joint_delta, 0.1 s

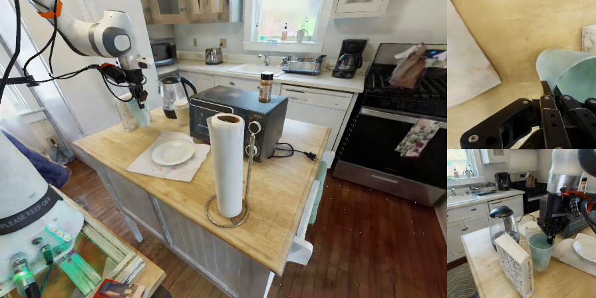R joints -10 5 30 -134 3 143 29, 495 201 154, 5 11 -99, 18 98 12, 4. Camera 8 -539 448, 70 43 -56, 51 -86 -2

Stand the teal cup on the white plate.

R497492504512523466472496
